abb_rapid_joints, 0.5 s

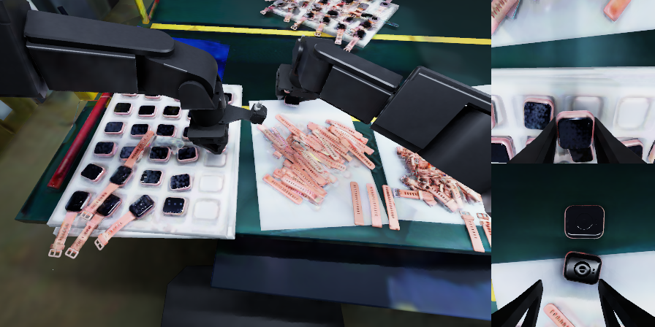R joints -57 17 67 -73 -65 -51 66, 685 -101 35, 31 8 -95, -4 -100 -9, 58. L joints 83 -31 -107 99 73 -20 -65, 498 84 75, 0 -8 -100, -100 4 0, 36. Torso joints 140. Base. Camera 219 26 464, 51 0 -86, 0 -100 0
T_ROB_R: MoveAbsJ [-57.1,17.3,67.4,-72.6,-64.5,-50.8,66.3], vmax, fine, tool0;
T_ROB_R: g_MoveTo 58.2;
T_ROB_L: MoveAbsJ [82.9,-30.6,-107.0,99.2,73.0,-20.1,-64.9], vmax, fine, tool0;
T_ROB_L: g_MoveTo 35.8;
Set_torso [140.0];
Set_base [0.0,0.0,0.0];

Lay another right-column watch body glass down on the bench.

T_ROB_R: MoveAbsJ [-55.9,22.7,52.3,-79.9,-77.1,-44.0,67.9], vmax, fine, tool0;
T_ROB_R: g_MoveTo 62.4;
T_ROB_L: MoveAbsJ [83.0,-37.9,-96.9,99.2,74.3,-28.0,-50.7], vmax, fine, tool0;
T_ROB_L: g_MoveTo 25.0;
